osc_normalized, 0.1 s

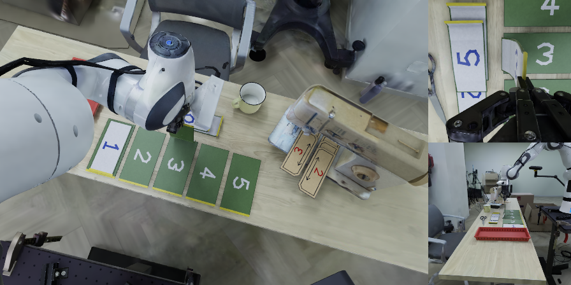R 597 -128 189, 0 0 -100, -100 5 0, 4. Camera 302 -248 910, 34 1 -94, 21 -98 6

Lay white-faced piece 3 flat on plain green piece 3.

[-0.069, 0.004, -0.040, 0.000, 0.000, 0.000, 1.00]
